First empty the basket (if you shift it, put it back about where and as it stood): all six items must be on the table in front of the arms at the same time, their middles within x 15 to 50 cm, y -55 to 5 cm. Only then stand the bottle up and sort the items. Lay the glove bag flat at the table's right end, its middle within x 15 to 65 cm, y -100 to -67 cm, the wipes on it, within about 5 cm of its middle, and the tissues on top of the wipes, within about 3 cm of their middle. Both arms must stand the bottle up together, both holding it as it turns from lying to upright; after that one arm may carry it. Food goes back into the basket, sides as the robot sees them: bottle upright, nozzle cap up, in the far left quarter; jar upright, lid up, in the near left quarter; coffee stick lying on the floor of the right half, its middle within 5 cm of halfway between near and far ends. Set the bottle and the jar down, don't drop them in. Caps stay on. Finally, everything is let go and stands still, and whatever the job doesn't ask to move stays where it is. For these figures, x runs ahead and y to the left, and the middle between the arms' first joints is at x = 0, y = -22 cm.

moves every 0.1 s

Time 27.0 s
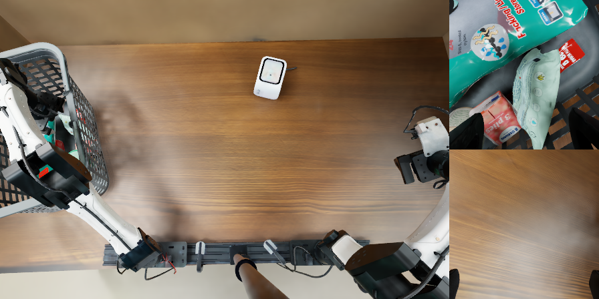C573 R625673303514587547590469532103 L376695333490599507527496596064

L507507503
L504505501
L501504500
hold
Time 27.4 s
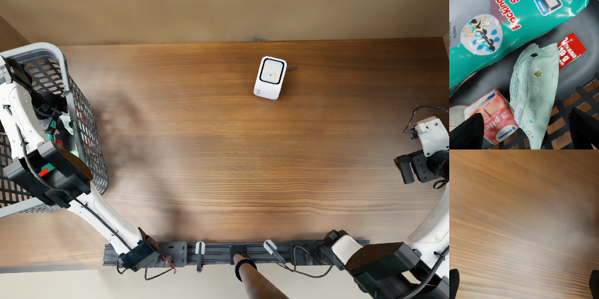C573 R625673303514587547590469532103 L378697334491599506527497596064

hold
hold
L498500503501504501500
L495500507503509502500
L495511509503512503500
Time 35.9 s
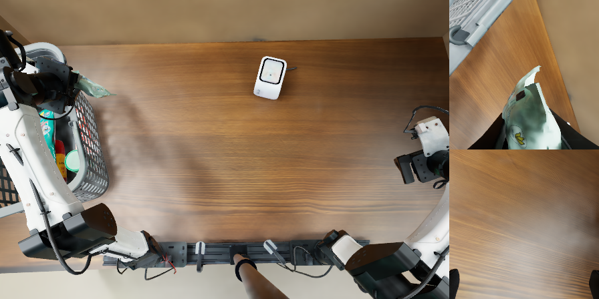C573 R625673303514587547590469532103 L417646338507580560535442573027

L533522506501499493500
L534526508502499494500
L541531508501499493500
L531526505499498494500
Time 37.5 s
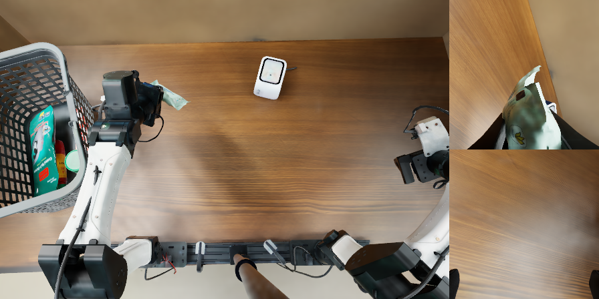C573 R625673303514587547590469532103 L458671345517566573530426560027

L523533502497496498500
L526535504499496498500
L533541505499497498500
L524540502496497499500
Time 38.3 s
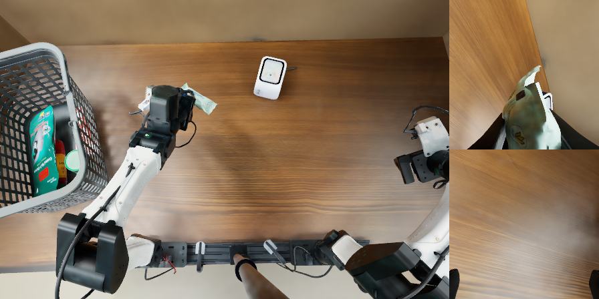C573 R625673303514587547590469532103 L476681349520558579527419552027

L522547501495496500500
L524545503497496500500
L531550503497497500500
L522548499495497501500
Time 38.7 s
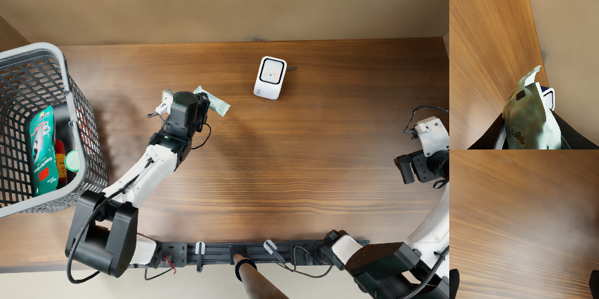C573 R625673303514587547590469532103 L486690351521555580525417550027

L521547499496497501500
L524545500498497501500
L531551500498497501500
L522549496496497502500
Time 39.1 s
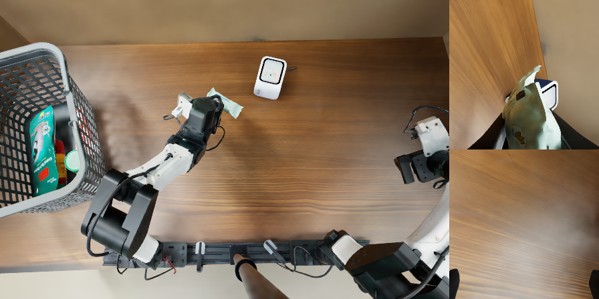C573 R625673303514587547590469532103 L496697352523552582523415547027

L519549497496497502500
L521546499498497501500
L525549499498497501500
L518542497497498502500
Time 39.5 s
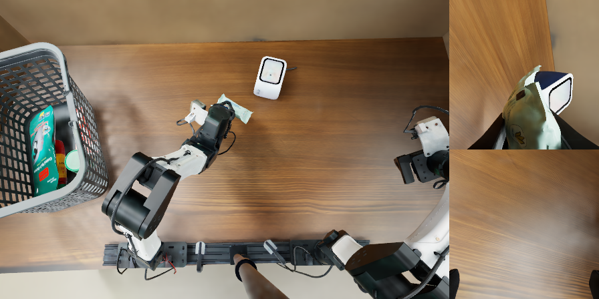C573 R625673303514587547590469532103 L503707352523552583523415547027

L511536499498497501500
L508530503500497500500
L509534501498497501500
L508532499497498502500
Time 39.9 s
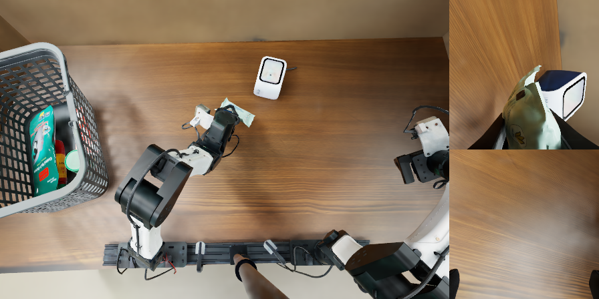C573 R625673303514587547590469532103 L506713353522551583522415547027

L506526500
L504522501
L503524500
L503526499
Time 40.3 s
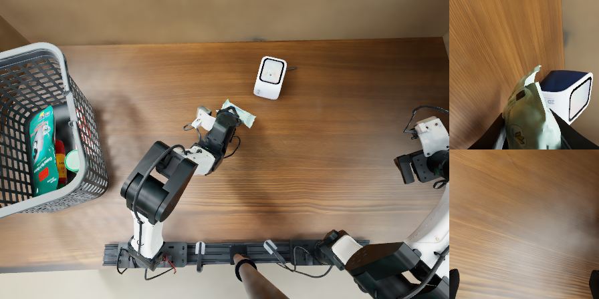C573 R625673303514587547590469532103 L506716353522551583521414546027

L502526498
L502526498
L502525498
L502523497
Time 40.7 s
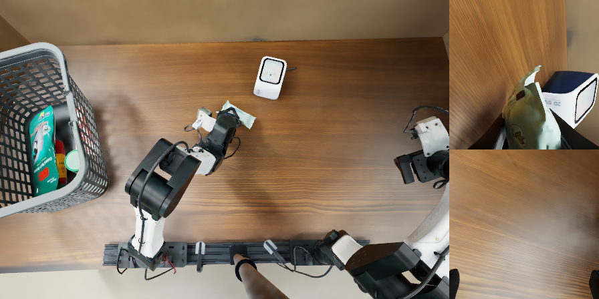C573 R625673303514587547590469532103 L506718353522551583521414547027

L502521497
L502518497
L502518497
L502518497
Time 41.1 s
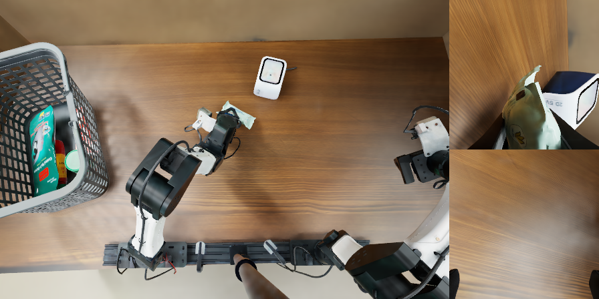C573 R625673303514587547590469532103 L506719353522551583521414547027

L502518497
L501515497
L501507499
L500503500
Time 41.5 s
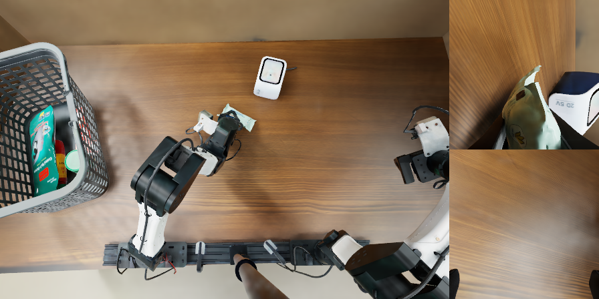C573 R625673303514587547590469532103 L507722353520552583522415548027

L500503500
L500503499
L500503499
L500502499
L499502499
L499502499
L500502499
L500502499
L500502499
L500502499500500500518
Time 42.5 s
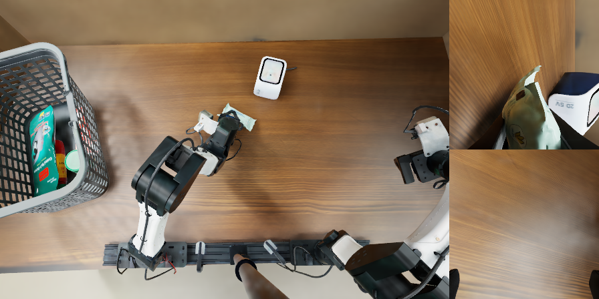C573 R625673303514587547590469532103 L507723353520552583521415548030

L500502499500500500518
L500500500500500500510
hold
L500498500
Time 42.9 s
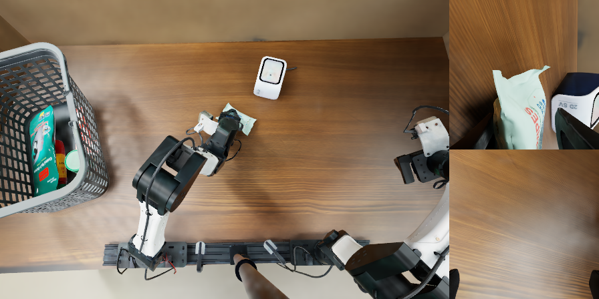C573 R625673303514587547590469532103 L507723353520552583522415548043

hold
L497492489
L494487479
L491481468500501500500
L489474466
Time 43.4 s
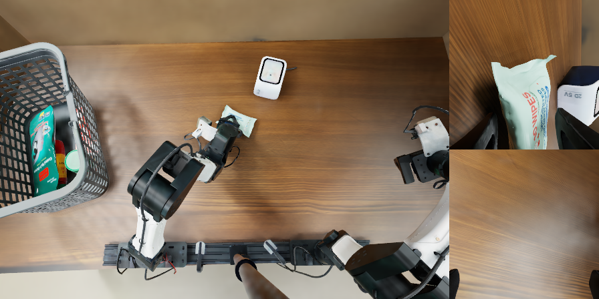C573 R625673303514587547590469532103 L505723345520554582524416549044

L490462471
L491453476502498499500
L489440482502498498540
L485431485502497498540
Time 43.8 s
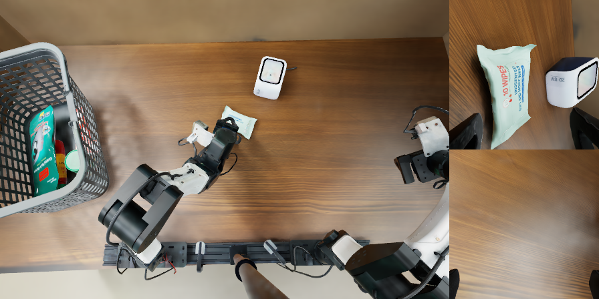C573 R625673303514587547590469532103 L503710337520557580526418552074

L471432487500495497524
L461436489499494497507
L454438493498493496500
L450438495498493495500
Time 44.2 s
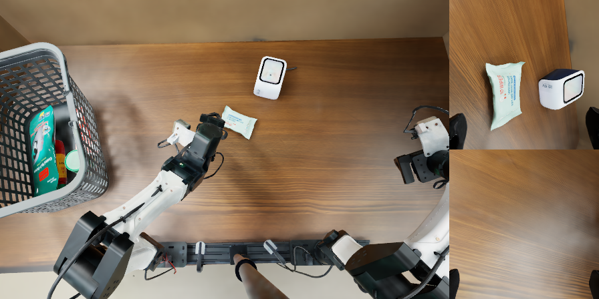C573 R625673303514587547590469532103 L489694330513564576525424560089

L451439494498494494500
L452441492498495495500
L452442491497497496500
L452443491497497496500
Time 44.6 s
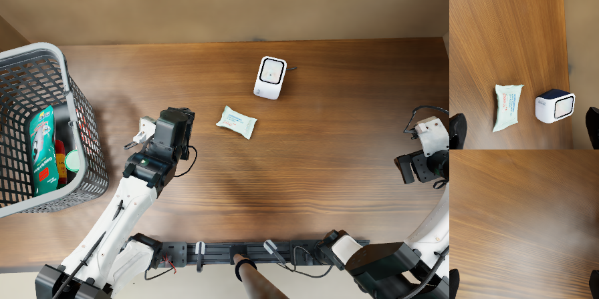C573 R625673303514587547590469532103 L470679326506572569518431570089

L453443490498498497500
L454444489498499497500
L452447488497499498500
L451449487497499498500
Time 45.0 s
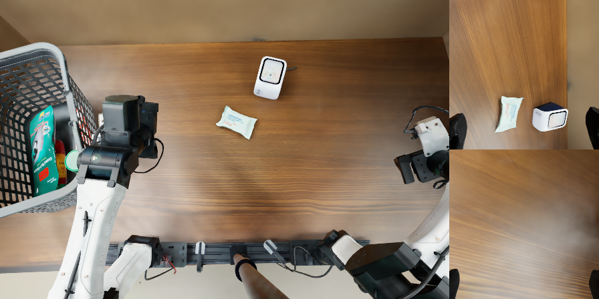C573 R625673303514587547590469532103 L452664321502578562511438578089

L457458489498500499500
L463468492497501499500
L467475492496501499500
L478481496
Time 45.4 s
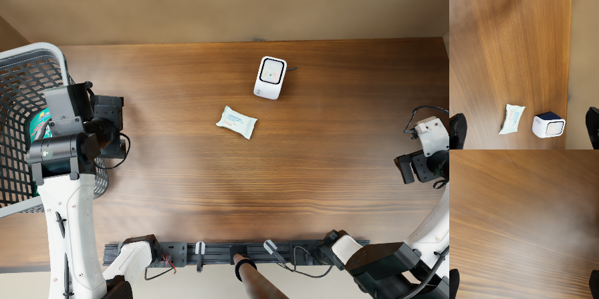C573 R625673303514587547590469532103 L439656317499582557507444582089

L477482495499501499500
L471483492497500499500
L463481491496498499500
L474485495
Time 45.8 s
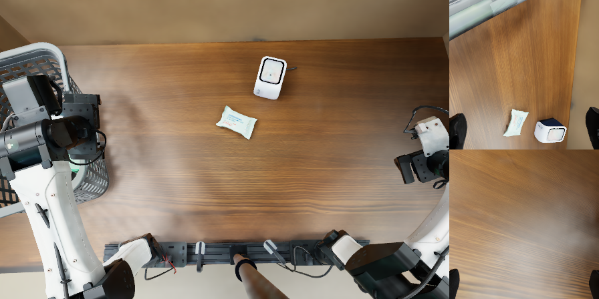C573 R625673303514587547590469532103 L427651314498586550503450586089

L473487494498500500500
L469489491496499499500
L460488490495497499500
L472491494
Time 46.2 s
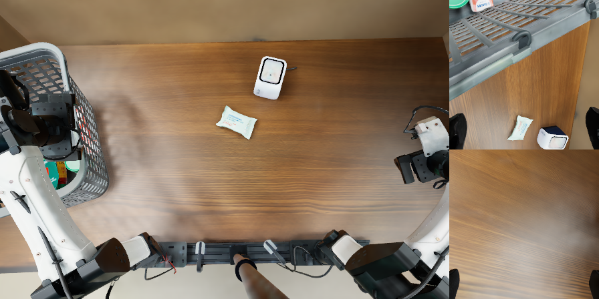C573 R625673303514587547590469532103 L418649311498590544499456590089

L472494494497500500500
L469496490496499500500
L459498489495496500500
L470499492497498500500
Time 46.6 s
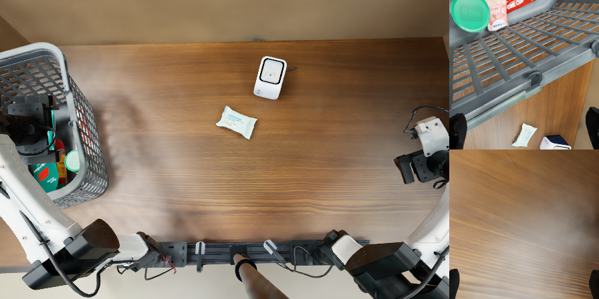C573 R625673303514587547590469532103 L407649309497593537495463593089

L472505493496498501500
L470511490495497501500
L464517487493495500500
L472513489494496500500
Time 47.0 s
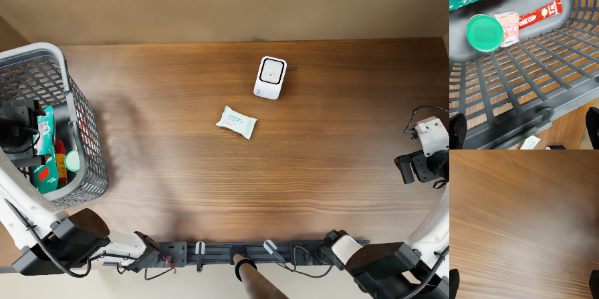C573 R625673303514587547590469532103 L397653307497595532491468594089

L479519491494496500500
L482525491494496500500
L480535490492495498500
L485529489492496498500
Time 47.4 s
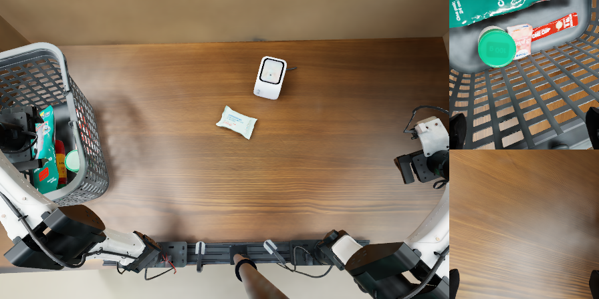C573 R625673303514587547590469532103 L391662305497597524487476596089

L490532491494496498500
L493537493495496499500
L496543491495496499500
L498528490496496499500
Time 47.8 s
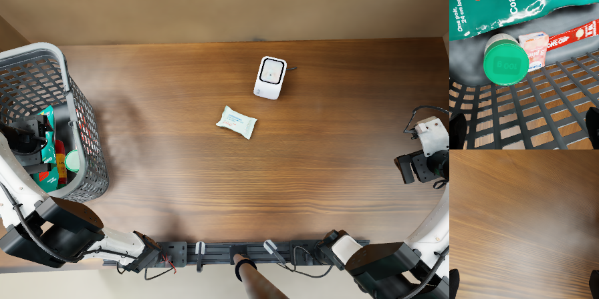C573 R625673303514587547590469532103 L389676305500598518486482597089

L500525490497496500500
L498525493499495501500
L500528491498495500500
L501522491498495500500
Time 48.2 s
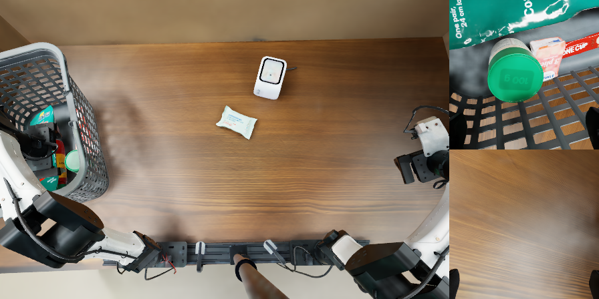C573 R625673303514587547590469532103 L389686305500599515485485598089

L500512492499496501500
L500509493499496501500
L499509494499496501500
L499509494499496501500
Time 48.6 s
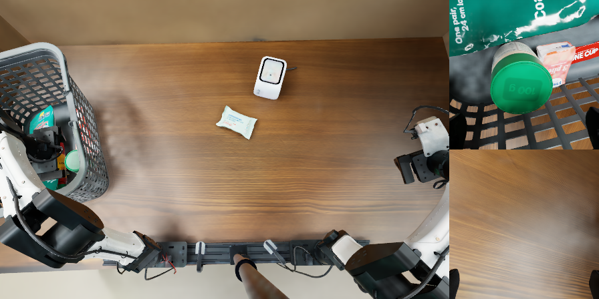C573 R625673303514587547590469532103 L389691304500599513483487598089

L500509494500496501500
L500508494500497500500
L501507494499497500500
L500507495
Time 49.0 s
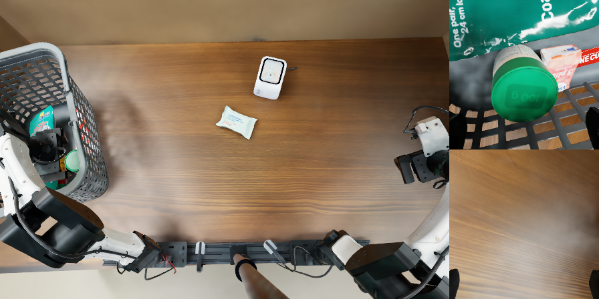C573 R625673303514587547590469532103 L389694304499599513482487598089

L500508495499497500500
L500506495
L500503495
L500503496
L500503496
L500503496
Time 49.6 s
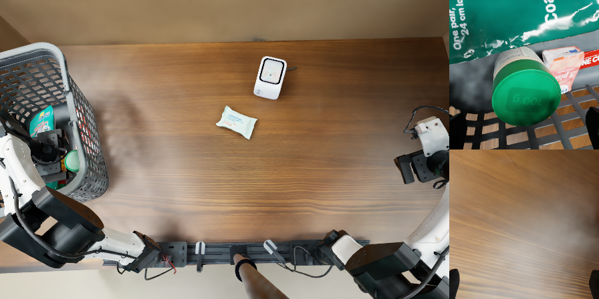C573 R625673303514587547590469532103 L389695304499599513482488597089

L500503496
L500502496
L500500497
L499499498
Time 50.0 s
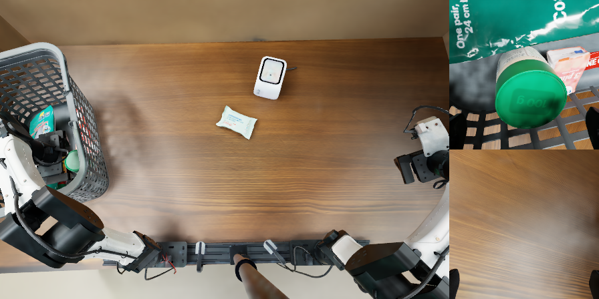C573 R625673303514587547590469532103 L389696303500599511480489597089

L499498499
L499498500
L500498500
hold
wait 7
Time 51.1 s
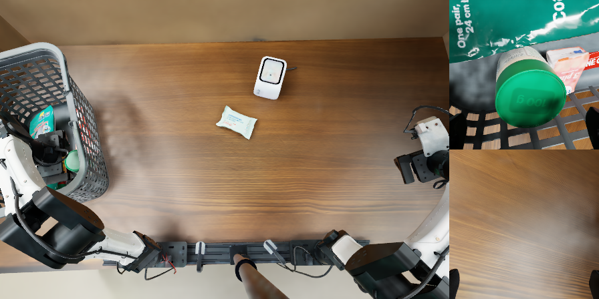C573 R625673303514587547590469532103 L389696303499599512480488597089

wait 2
L501510502
L502521504501500501500
L504527504
L506528503
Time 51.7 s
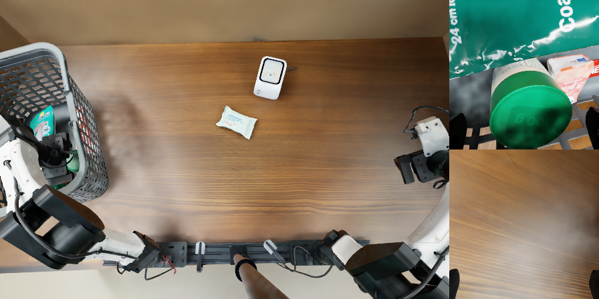C573 R625673303514587547590469532103 L388702304497599514479486597089

L506526504
L507527504
L507524503498501498500
L507521502497501497500
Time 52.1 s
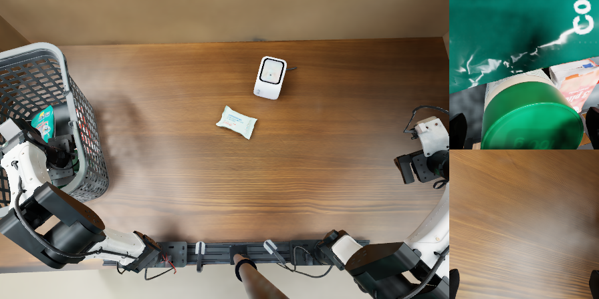C573 R625673303514587547590469532103 L389707305495599516479484596089

L506517501497501497500
L505515501497501497500
L505514501497501497495
L505513501497501497495
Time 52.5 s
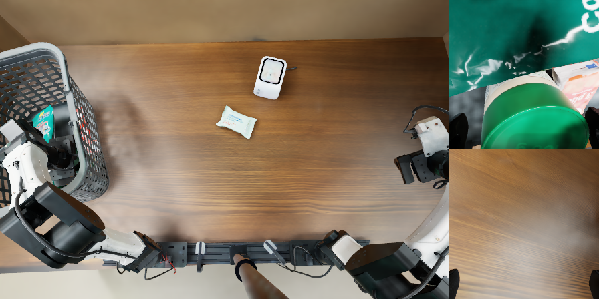C573 R625673303514587547590469532103 L389708305495599516479484596086

L505513501497501497491
L505513501497501497491
L504510501497501497491
L502506500498501498491
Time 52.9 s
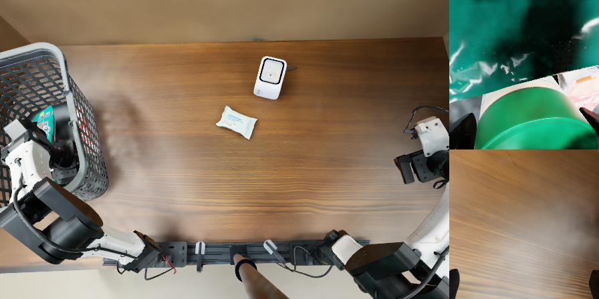C573 R625673303514587547590469532103 L390711305498599514480486597073

L501502500499500499491
L500500500500500500491
L500500500500500500491
L500500500500500500495
